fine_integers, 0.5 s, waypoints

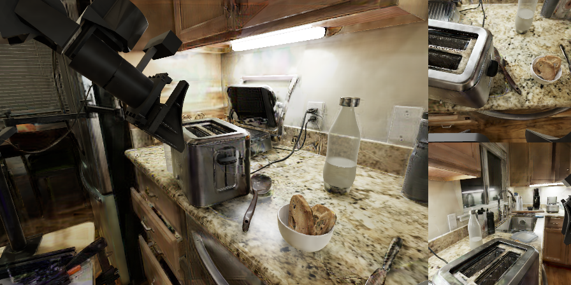R 335 -7 223, 75 -3 -66, -3 -100 1, 74. Camera 171 -364 341, 58 76 -30, 79 -61 -3
33452,-703,22315,28427,-449,12890,7400

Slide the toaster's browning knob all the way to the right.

35941,6178,20493,28113,1482,15209,7400
